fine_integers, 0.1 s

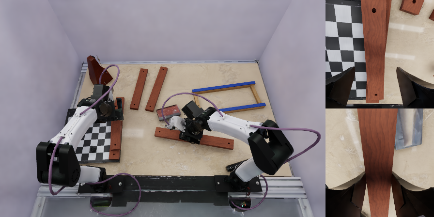R 209 -119 56, 8 30 -95, 98 -20 2, 46. L 287 268 113, 43 0 -90, 11 -99 5, 80. Camera -159 -1 963, 51 2 -86, 0 -100 -3
20864,-11935,5564,-22749,-18587,-3796,4609,28722,26805,11337,30369,1763,6871,8018

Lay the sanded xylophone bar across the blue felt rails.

23666,-12756,11341,-23265,-17274,-3373,117,28741,26778,11347,30369,1763,6870,7958
